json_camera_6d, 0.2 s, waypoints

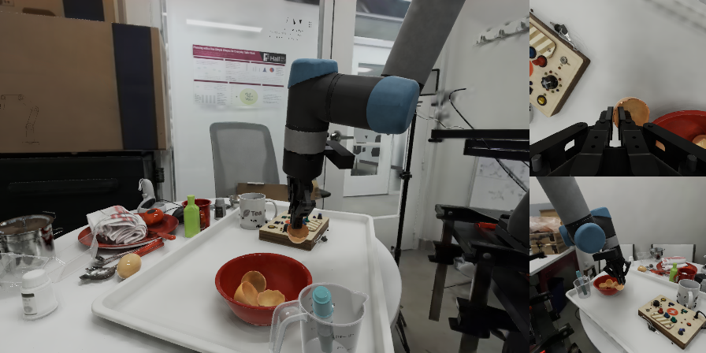R 66 88 533, -4 91 42, 14 42 -90, 6. Camera 307, 1 -98 -18
{"arm": {"position": [0.066, 0.088, 0.533], "rotation": [0.989, -0.021, 0.145, 0.141, 0.417, -0.898], "gripper": 0.006}}

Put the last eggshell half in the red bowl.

{"arm": {"position": [0.026, 0.094, 0.446], "rotation": [0.914, -0.063, 0.401, 0.390, 0.408, -0.825], "gripper": 0.000}}
